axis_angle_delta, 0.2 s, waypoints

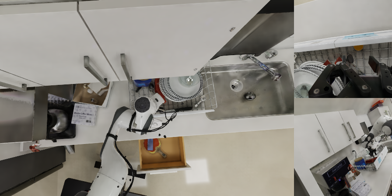R 769 -214 159, 6 -19 -98, -8 98 -20, 60. Camera 670 -182 1167, 16 3 -99, 19 -98 1

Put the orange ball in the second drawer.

position: 1.4 0.4 -0.1; rotation: 0.16 0.91 0.38 1.2
